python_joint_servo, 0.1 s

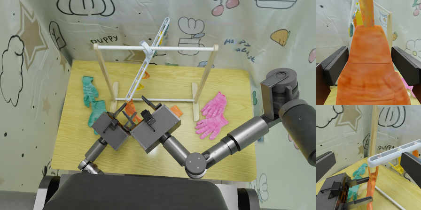R joints -32 95 -22 -112 -26 80 92, 346 81 377, 70 69 -18, 70 -71 0, 79. L joints -64 -94 117 -79 25 -51 -7, 380 120 240, 73 -60 33, -63 -77 1, 52. Camera 64 -18 1148, 36 2 -93, 6 -100 0
right.servo_j([-0.550, 1.661, -0.384, -1.961, -0.462, 1.390, 1.600])
right.gripper.move(0.079)
left.servo_j([-1.111, -1.647, 2.050, -1.381, 0.444, -0.891, -0.124])
left.gripper.move(0.052)

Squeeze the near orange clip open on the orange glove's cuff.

right.servo_j([-0.560, 1.652, -0.375, -1.964, -0.469, 1.380, 1.588])
right.gripper.move(0.080)
left.servo_j([-1.115, -1.657, 2.047, -1.368, 0.441, -0.895, -0.114])
left.gripper.move(0.066)
